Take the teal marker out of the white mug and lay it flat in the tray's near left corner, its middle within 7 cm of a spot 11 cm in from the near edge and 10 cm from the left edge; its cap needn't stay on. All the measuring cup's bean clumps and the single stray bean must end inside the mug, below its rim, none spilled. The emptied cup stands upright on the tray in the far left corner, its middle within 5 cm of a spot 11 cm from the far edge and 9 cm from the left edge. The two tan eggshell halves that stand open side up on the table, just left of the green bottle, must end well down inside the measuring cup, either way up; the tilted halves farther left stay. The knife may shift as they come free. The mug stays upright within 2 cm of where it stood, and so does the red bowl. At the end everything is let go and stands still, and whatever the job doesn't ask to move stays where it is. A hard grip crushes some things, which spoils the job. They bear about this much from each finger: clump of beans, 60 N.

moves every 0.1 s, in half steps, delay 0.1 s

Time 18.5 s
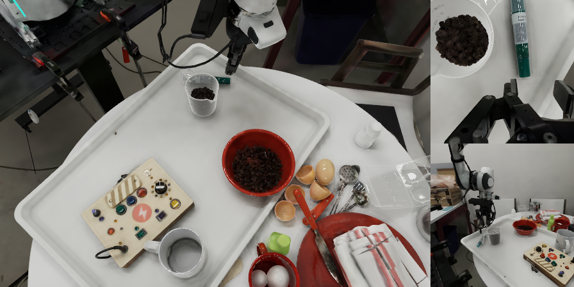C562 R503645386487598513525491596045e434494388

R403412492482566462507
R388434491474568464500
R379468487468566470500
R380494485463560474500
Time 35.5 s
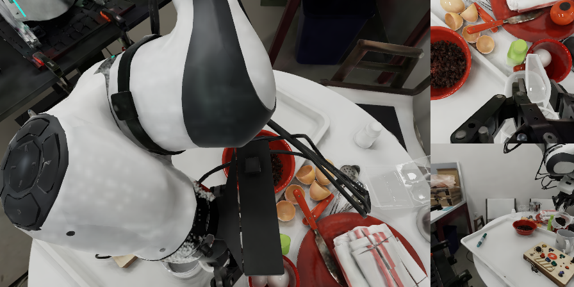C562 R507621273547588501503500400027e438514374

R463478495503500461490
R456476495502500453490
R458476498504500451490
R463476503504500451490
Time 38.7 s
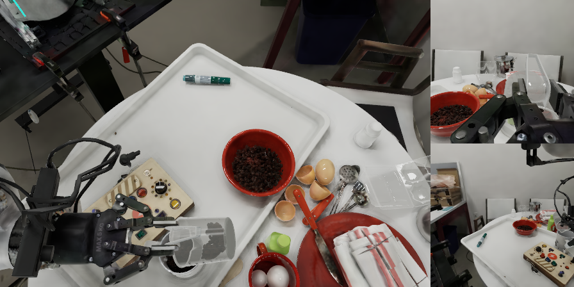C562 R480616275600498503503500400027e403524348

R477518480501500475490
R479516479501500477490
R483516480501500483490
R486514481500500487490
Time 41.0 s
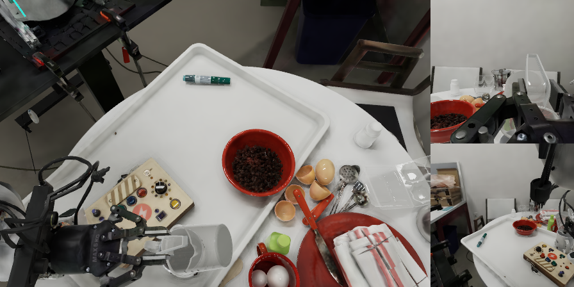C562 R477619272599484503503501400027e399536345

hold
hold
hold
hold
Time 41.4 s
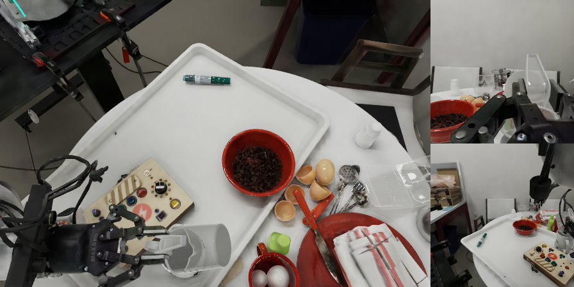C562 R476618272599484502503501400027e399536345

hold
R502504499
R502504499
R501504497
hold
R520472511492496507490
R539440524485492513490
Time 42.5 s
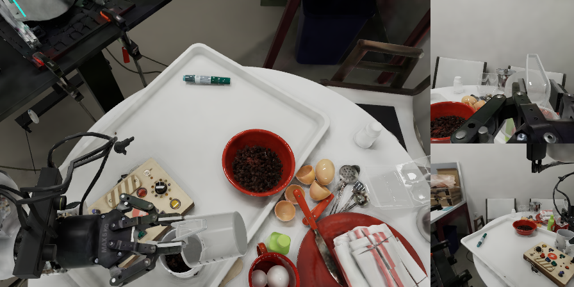C562 R485609276599492509508491401027e404524349

R544468589472482530490
R530478577477486526490
R531484578475484527490
R532488582472482530490
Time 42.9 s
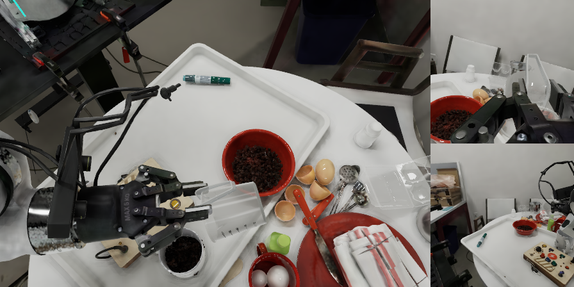C562 R493604287598507517518480404027e410511356

R523492566476484524490
R526492570474484525490
R529494575471482528490
R532498582466478532490
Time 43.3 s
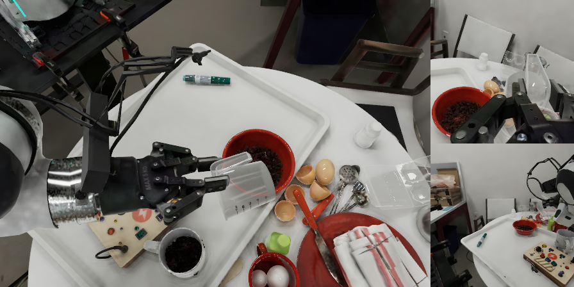C562 R499603297595522523529471409027e414502363

R537496587463476535490
R537496587463476535490
R535498586463476535490
R532502582463476535490
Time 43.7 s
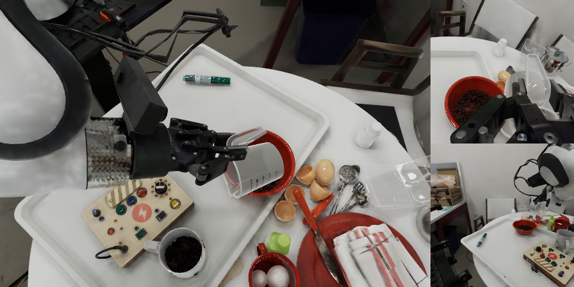C562 R505604309586543527544462419027e418493373

R529506579463474535490
R528508577463474535490
R529510575463474535490
R529512573463476535490
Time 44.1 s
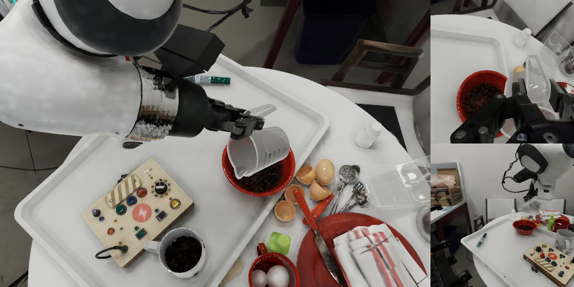C562 R511605321574562526560457433027e422487384

R531514572463478537490
R530516570465478536490
R532516570465478536490
R534520569464478534490
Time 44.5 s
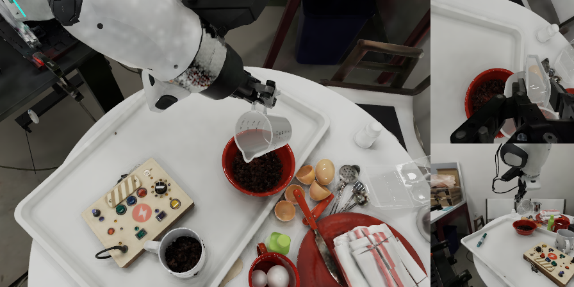C562 R516608332558579520576458450027e425483394

R533524567464478534490
R533530567464478534490
R535534567464478534490
R537540564464480534490
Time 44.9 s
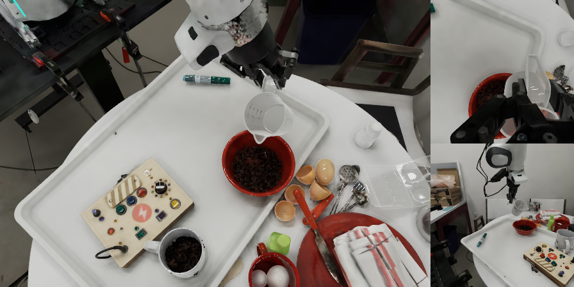C562 R521611344541591510588464467027e430483403

R540550563464480534490
R531544539474486525490
R532552534474486525490
R532558530471486528490
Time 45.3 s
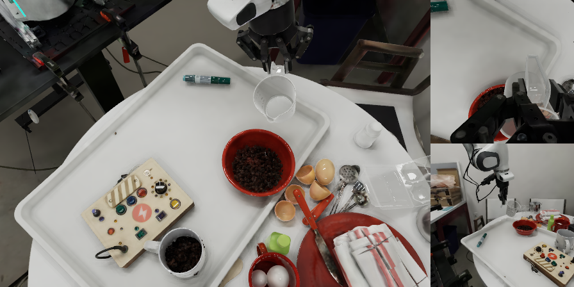C562 R526616356526596499595474481027e435484413

R531552520474488523490
R542562527474488523490
R544572528472486523490
R545574524472486523490
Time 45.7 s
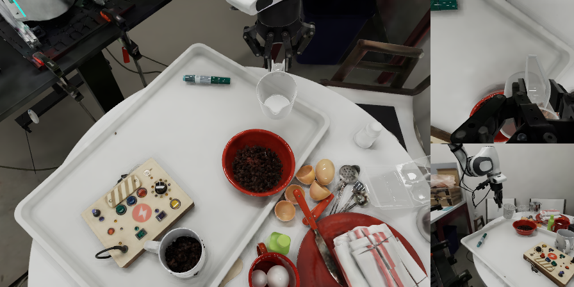C562 R527623362516598489598483490027e441489421

R541586519474486523490
R537590512477488522490
R532588503479490521490
R530578495483492518490
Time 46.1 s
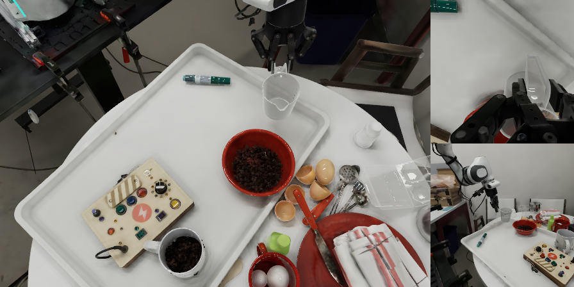C562 R530633368508597479600492498027e448497430

R527562492486492515490
R522552491489494512490
R518544490493496511490
R516538491494498508490
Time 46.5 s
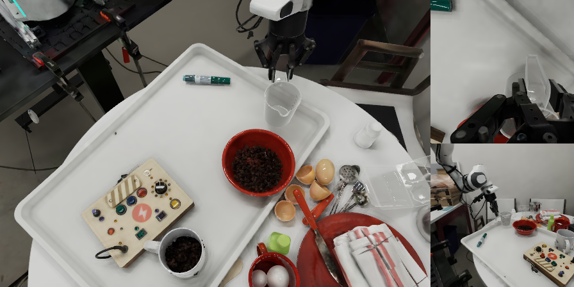C562 R532641369504596473600496501027e453505433

R514536491496498508490
R514536491496498508490
R513536494496498508490
R513538494498498507490
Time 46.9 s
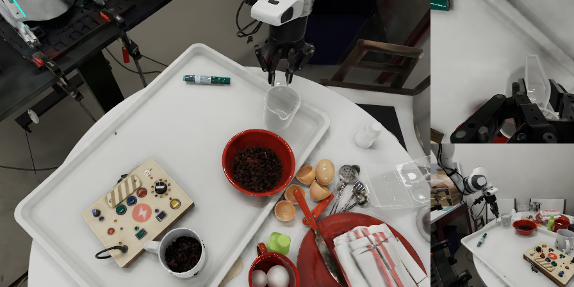C562 R532644368503596472600497502027e454508434

R513536496498498507490
R513530496497498505490
R514526498
R514522498
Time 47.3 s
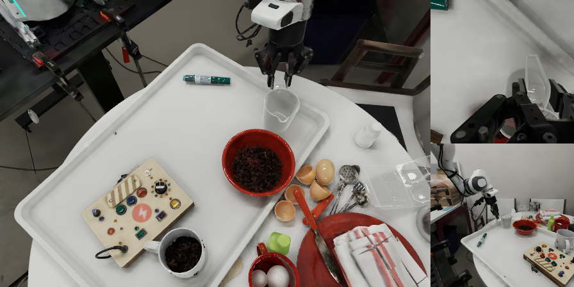C562 R532646368502596471600498502027e455510434

R515520500
R515520500
R512518498
R508516500
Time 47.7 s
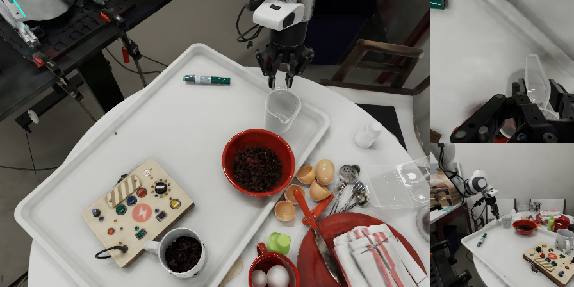C562 R533647368502595470600499503027e456511434

R504510501
hold
hold
R496500501
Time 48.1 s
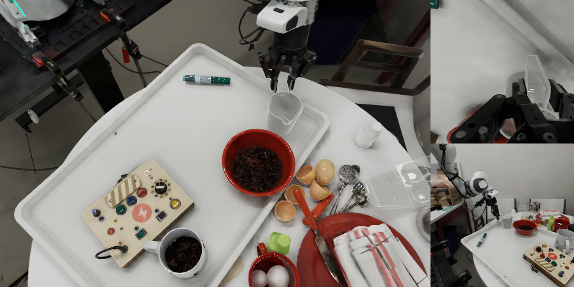C562 R534648368501595469600500503027e457513434

R494500502
R495500504
R495500504
R495500504
R495500504503500501517
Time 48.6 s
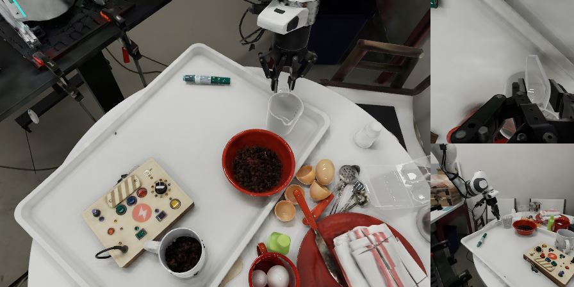C562 R534648367501595470600500503027e457513434

R495500504503500501517
R495500504503500501517
R499498503500500500511
R500492500
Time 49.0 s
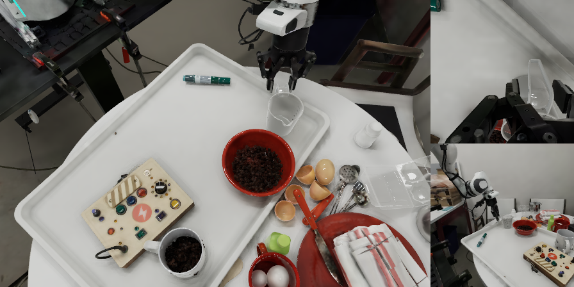C562 R534649368500596471600501502042e457513433

R502492499
R502492499
R502492499
R500494500
R499494498
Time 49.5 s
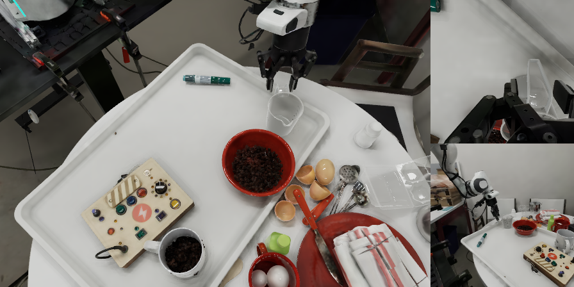C562 R534649368500596471600500502044e457513433

R497496499
R497498499
R495474506
R496448514
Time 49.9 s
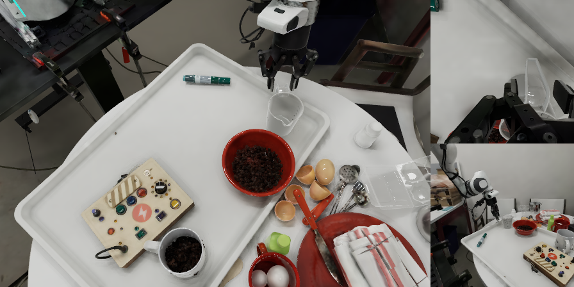C562 R534648368501596471600500503044e457512433

R480434517501498502500
R464428519503496503500
R416440507508490504500
R377454494509484503500
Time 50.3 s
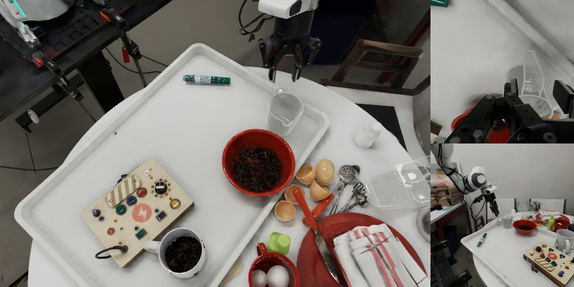C562 R533640369501595470600500505044e453507435

R341472480512474505491
R325484470514466504491
R320494468516458504488
R325498470519454500495
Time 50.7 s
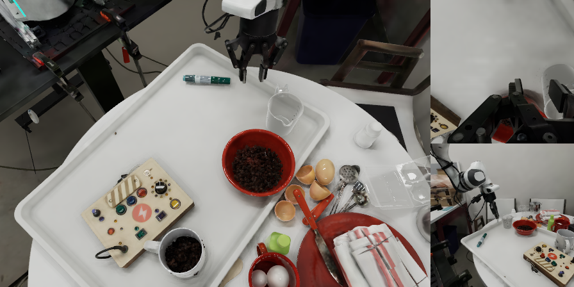C562 R511637365499596474598506517034e446495430

R332500470519452500491
R337500469519450500495
R343502467518448499492
R346506464518448499500
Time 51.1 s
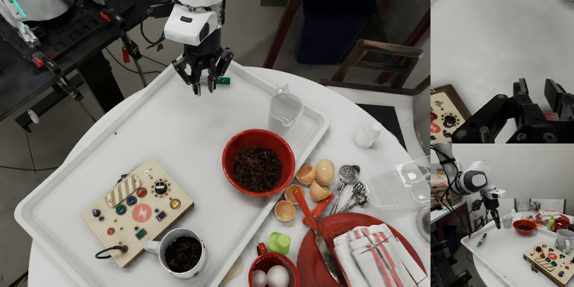C562 R484641359499599483591508540024e437486414

R347512459516450499495
R347516453515452500500
R349522452512454498500
R351528452512458498500
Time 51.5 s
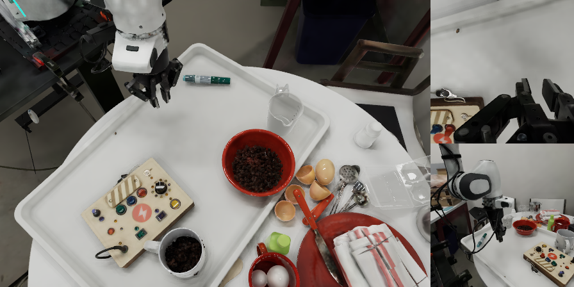C562 R459644354499600494577505563019e425482396

R360538453510464497500
R368548453508470498500
R407558464503480497500
R444566475501486496500
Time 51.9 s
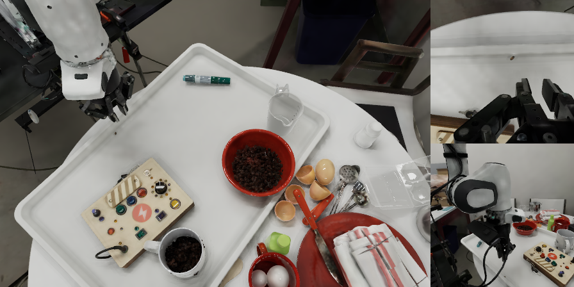C562 R435649347498600500564501577018e414483382

R485554486499492496500
R507538489499496496500
R518524484
R518514478496500495500
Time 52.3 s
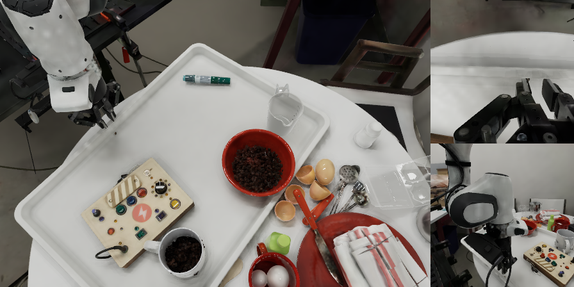C562 R428655348498600502560500580018e412487376

R514510477496502495500
R512510477496502495500
R507512481
R502510487
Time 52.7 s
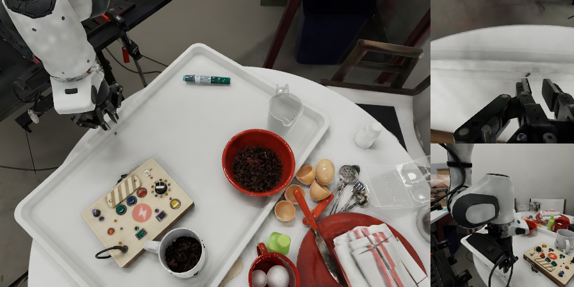C562 R430655346499600500560500580018e413488375

R500508494
R499504498
hold
hold
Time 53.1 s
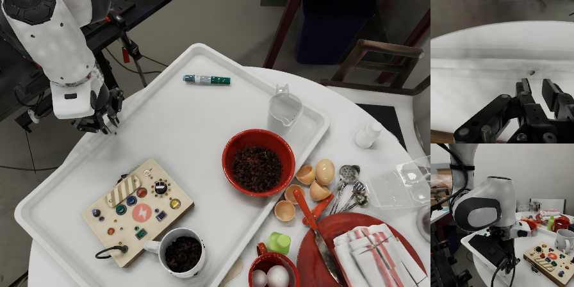C562 R430657345500600500561500579018e412490373

R501496502
R501496502
R500496500
R500496500
R500496500
R500496500
R500496500
R500496500
R500496500
R500496500
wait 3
R497500503
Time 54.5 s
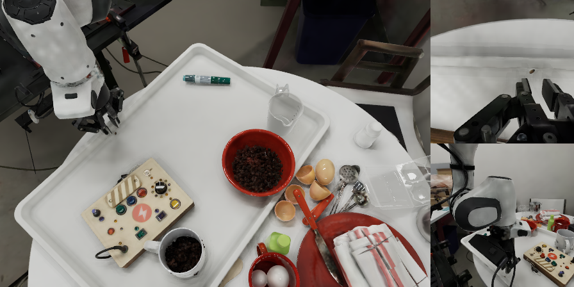C562 R431657345500600500561500579018e412490373

R497500505
R497506505
R497512505
R499518504
R499524504501498502500
R499530504
R501528502
R501532497
R502534493
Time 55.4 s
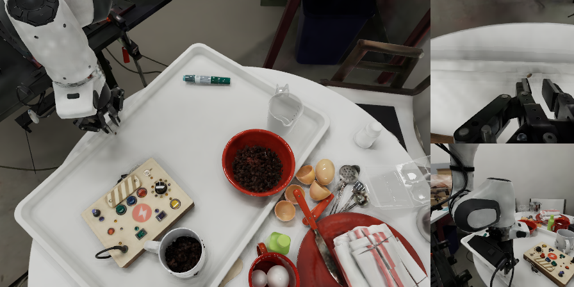C562 R430658346500600501560499580018e413491372

R503536491
R503538491
R503538489
R501536489
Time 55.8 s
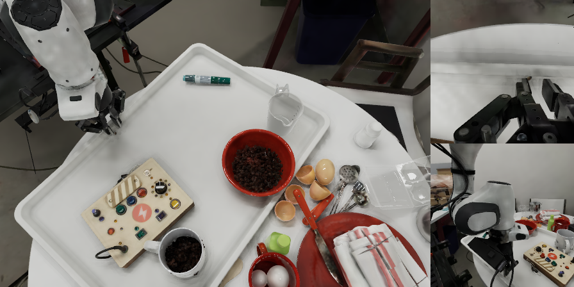C562 R430660346500600501560499580018e414493371

R501534489
R501530489
R501528489
R501526489
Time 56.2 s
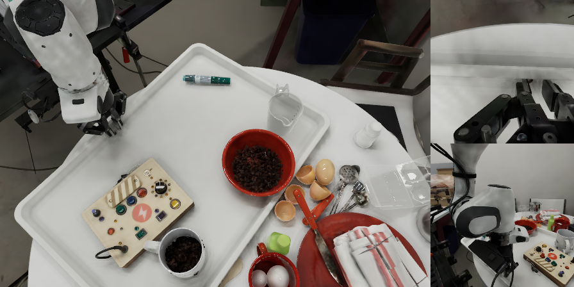C562 R430662346500600501560499580018e415495369

R501524489
R501522489
R501522489
R500520492
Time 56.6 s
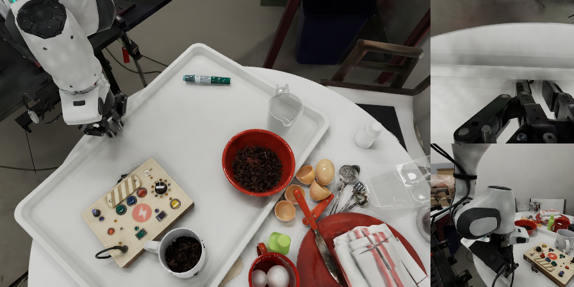C562 R431663346500600501560499580018e416496369

R500520492
R500518492
R498514494
R499508496
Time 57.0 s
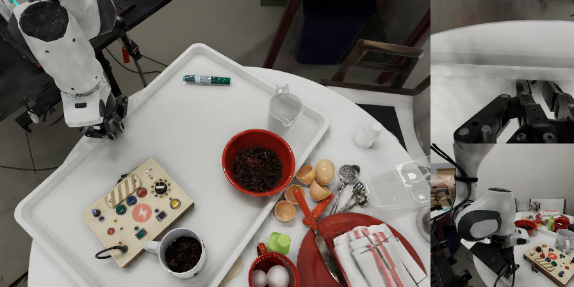C562 R431665345500600500560500580018e417497368

R500500500
hold
hold
hold
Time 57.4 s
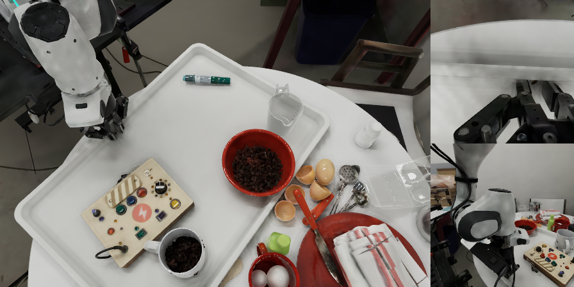C562 R431665345500600500559500580018e417497368

hold
R500500500500500500481
R500500500500500500481
R501496502500500500484
R499492503500502500493
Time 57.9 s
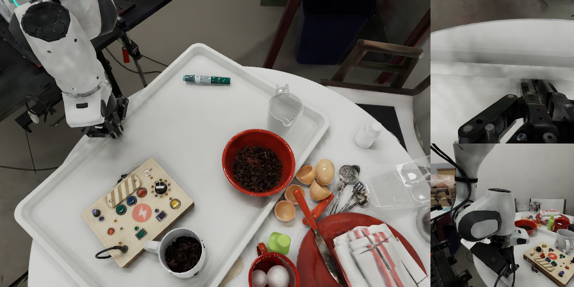C562 R431665345500600500559500581007e417497368

R499492503500502500495
R499492503500502500495
R499492503500502500495
R499492503
R499492503
R499492503
R499492503
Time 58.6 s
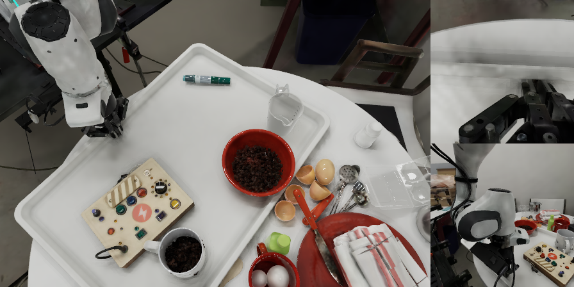C562 R431665345500600500560500580006e417497369

R502466499
R505440494
R520416471
R535400450
R543406436
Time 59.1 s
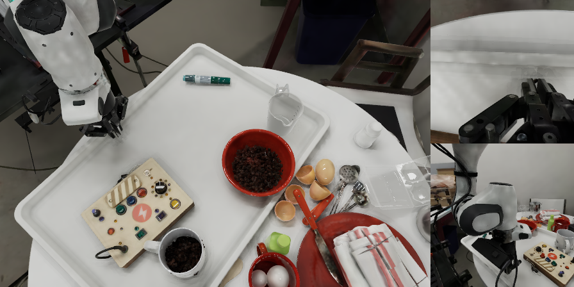C562 R433659342500600498560501580006e415493371

R550420430
R549438428
R533466450
R533476450506500500495
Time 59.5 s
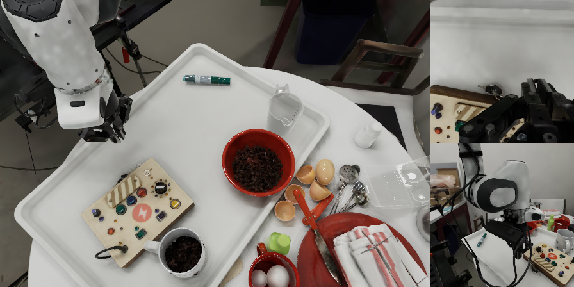C562 R440647332500600497560502580006e411485378

R535480445506498500495
R544476432506498500495
R533482446506498500495
R536482441506496500495
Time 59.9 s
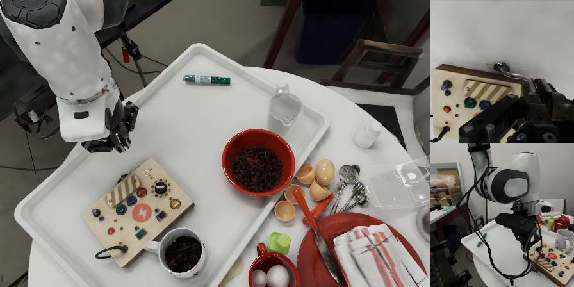C562 R446642323500600498561502579006e410484378

R539486438506496500495
R547484427506496500495
R537494443506496500495
R537498438506496500495
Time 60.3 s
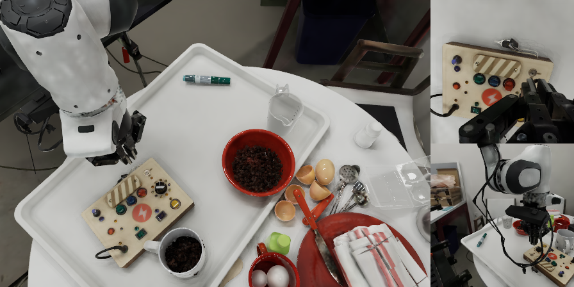C562 R451637315500600497561502579006e410485377

R541500435507496502495
R547498423507494502495
R537504438506494500495
R541506435506496500495
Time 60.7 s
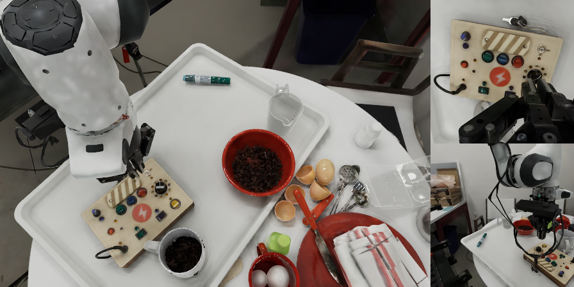C562 R457634306500600497561502579006e411487375

R544506432506496500495
R551504421506496500495
R539506438506496500495
R543510435506494500495
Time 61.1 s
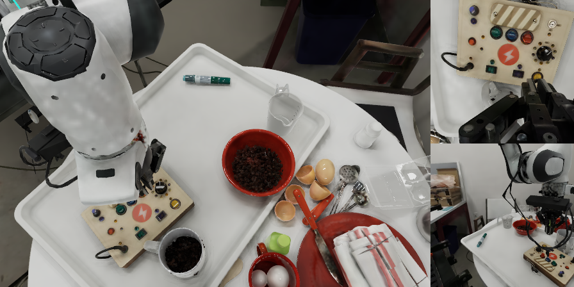C562 R463632297500600497561502579006e413490372

R546512431507494502495
R553510421507494502495
R541512437506496500495
R544518432506496500495
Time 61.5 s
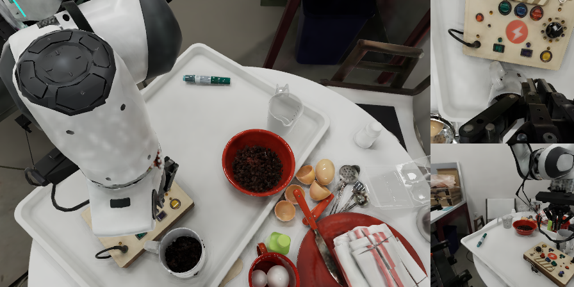C562 R469630288500600498561502579006e415495369

R544524426506496500495
R547526421506496500495
R541540429506496500495
R534556441506496500495
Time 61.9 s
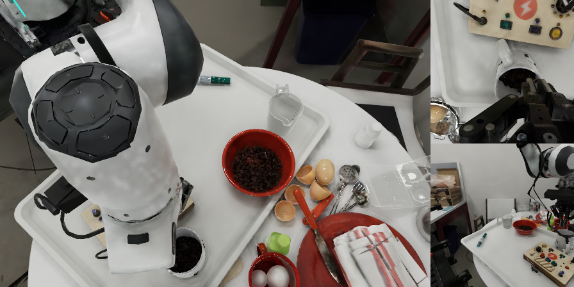C562 R475629279500600498561502579006e418502365

R521572460506496500495
R511576474504496501495
R503572482504496501495
R500554485504496501495
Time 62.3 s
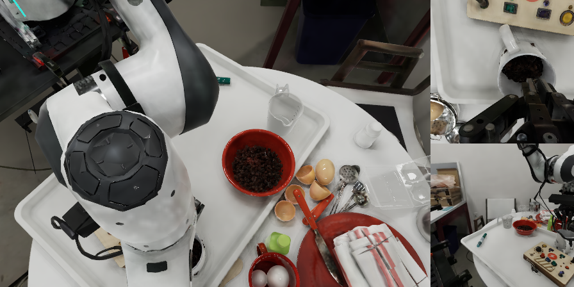C562 R479636274500600499561501579006e421511361

R500544485
R500538485
R498538486
R498538486
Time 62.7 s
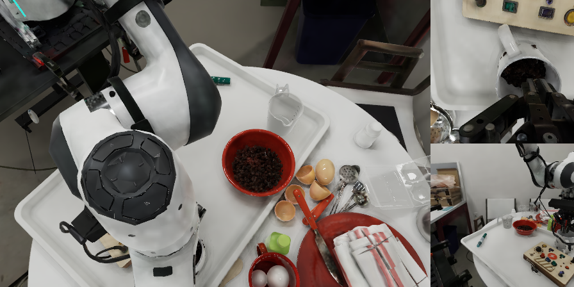C562 R479641274500600500561500579006e422515360

R496540487
R496540487
R496538487
R498532486
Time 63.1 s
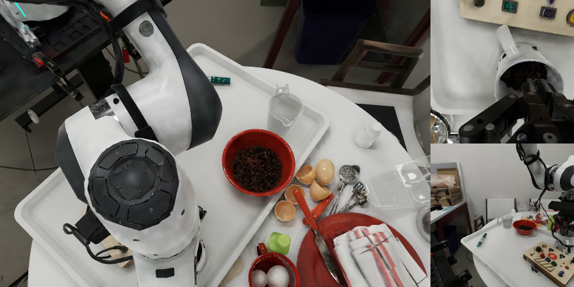C562 R479643274499600500561500579006e422517359

R498528486
R498524486
R498522486
R498520486
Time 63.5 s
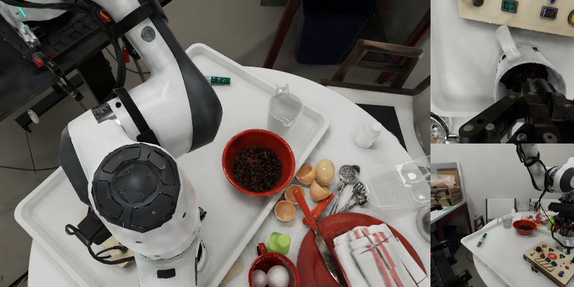C562 R479645275499600501561500579006e422518359

R498520486
R496518487
R495514489
R495508491
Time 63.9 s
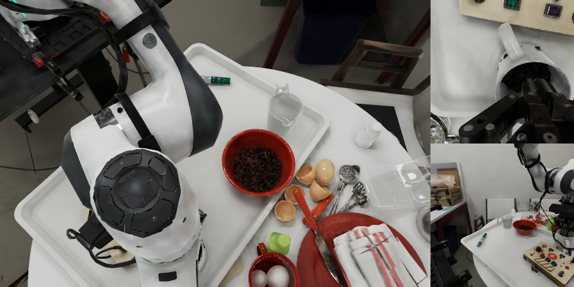C562 R479647274500600500560500580006e423519358

R498502494
hold
R501496502
R501496504
